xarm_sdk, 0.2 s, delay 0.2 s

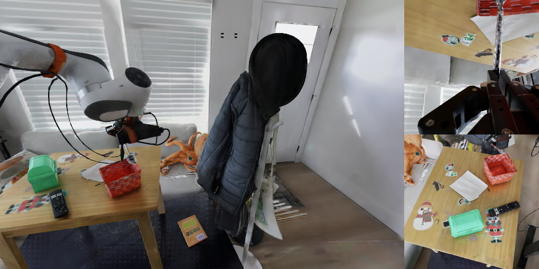R 628 -86 200, 48 50 -72, -69 72 4, 8. Camera 15 -434 478, 92 2 -39, 3 -100 1
arm.set_servo_cartesian([628.3, -85.7, 200.1, 177.1, 43.8, -138.4])
arm.set_gripper_position(79)

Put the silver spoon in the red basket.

arm.set_servo_cartesian([611.5, -70.7, 154.2, 179.8, 50.0, -135.7])
arm.set_gripper_position(0)
